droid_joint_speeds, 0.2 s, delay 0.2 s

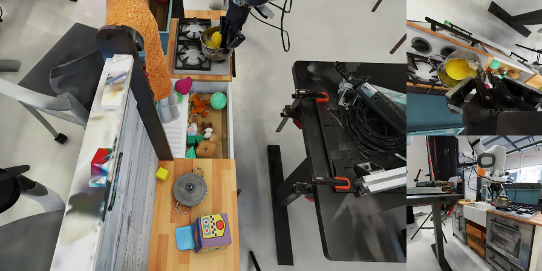R joints -52 56 19 -95 4 151 -70, 577 -348 97, 21 21 -95, -44 89 10, 28. Camera 619 362 786, 2 -46 -89, -100 -6 1

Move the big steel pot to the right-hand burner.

[0.01, 0.00, 0.00, 0.01, 0.00, -0.02, 0.01, 1.00]
